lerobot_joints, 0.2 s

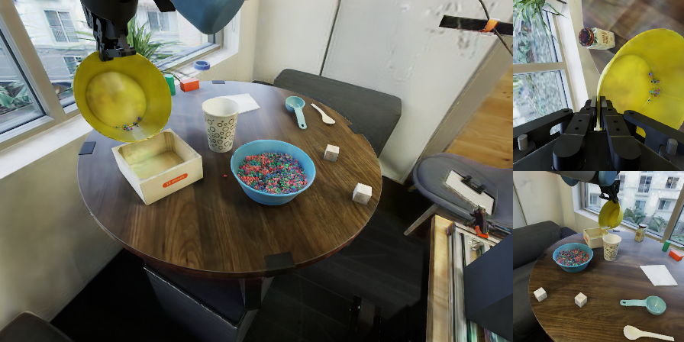R joints -170 -43 56 -139 -102 106, 889 236 235, 60 -11 -79, -78 14 -61, 3. Camera 422 509 396, 33 -67 -67, -85 -51 9
{"j1.pos": -170.2, "j2.pos": -42.9, "j3.pos": 56.0, "j4.pos": -139.1, "j5.pos": -102.4, "j6.pos": 106.1, "grip.pos": 4}

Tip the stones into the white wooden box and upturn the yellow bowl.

{"j1.pos": -169.5, "j2.pos": -44.8, "j3.pos": 61.5, "j4.pos": -146.4, "j5.pos": -103.9, "j6.pos": 105.8, "grip.pos": 0}
